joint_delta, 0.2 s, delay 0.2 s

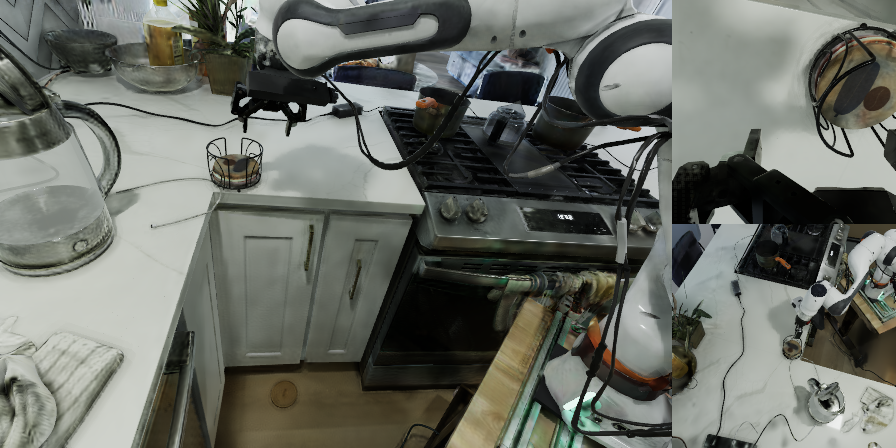R joints 13 33 3 -72 -10 119 51, 765 175 123, 25 -6 -97, 52 85 8, 84. Camera 211 625 451, 46 -64 -62, -73 -66 14

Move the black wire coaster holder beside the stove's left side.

R497535501501500537494462
